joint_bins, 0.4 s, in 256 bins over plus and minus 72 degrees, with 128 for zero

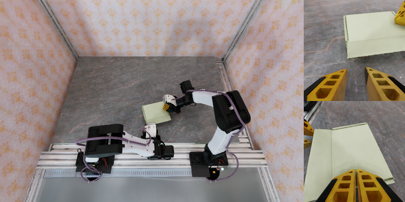R joints 18 104 54 -23 -50 -69, 283 -80 53, -6 79 -61, 100 7 -1, 0. L joints -84 112 58 -39 -56 -95, 153 13 36, 83 8 -56, 10 -99 0, 28. Camera -111 2 851, 49 0 -87, 0 -100 0

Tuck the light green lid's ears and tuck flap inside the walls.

128 128 128 128 128 128 0 131 132 131 125 126 123 76
